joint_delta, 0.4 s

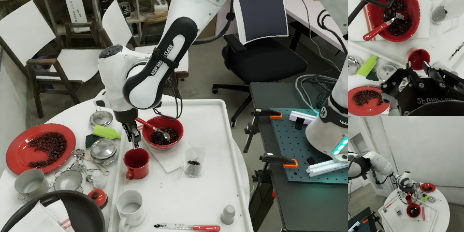R joints -16 50 14 -100 -8 142 -32, 627 -13 141, -8 12 -99, -53 83 14, 36. Camera 461 573 875, 3 -70 -71, -100 -5 0

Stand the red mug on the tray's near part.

R505545493530492514501501
